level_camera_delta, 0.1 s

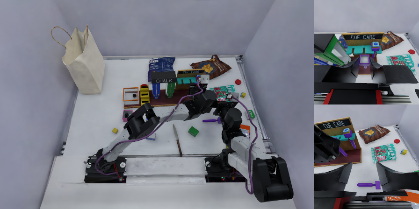R 317 819 482, -4 16 99, 99 12 2, 80. L 199 785 563, -4 13 99, 100 1 4, 31. Camera 954, 0 87 49, 100 0 0

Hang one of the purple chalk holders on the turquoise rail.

R500500500 L498495511502498496487
